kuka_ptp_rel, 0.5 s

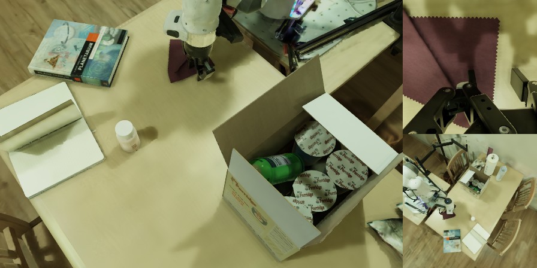R joints -4 9 8 -156 -24 163 38, 390 35 13, 0 -10 -100, 18 98 -10, 45. Camera 791 509 833, -30 -34 -89, -75 66 0

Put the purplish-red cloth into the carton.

PTP_REL {A1 -0.12, A2 -0.09, A3 0.14, A4 -0.07, A5 -0.08, A6 0.00, A7 0.36}
GRIP(0.3)
